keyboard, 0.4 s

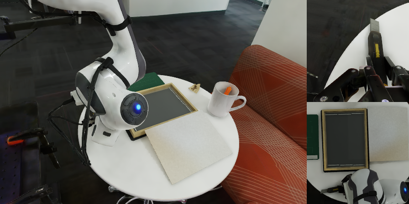R -161 534 481, -44 71 55, 79 0 62, 25. Camera 551, 6 67 74, 100 -9 0

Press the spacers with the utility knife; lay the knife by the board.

> d11 r46 w3 k6 e4 l4 x25
